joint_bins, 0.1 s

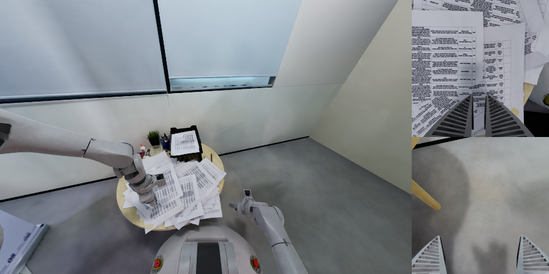R joints -67 1 1 -102 0 -55 0, 425 -227 -89, 49 0 -87, -2 -100 -1, 119. L joints -56 62 147 -119 -69 46 -1, 362 292 74, 5 -3 -100, -89 -46 -3, 19. Base. Camera 47 24 756, 82 -2 -58, -1 -100 2

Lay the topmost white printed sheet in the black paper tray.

128 128 128 128 128 128 128 252 131 125 126 130 126 127 129 42 128 128 128
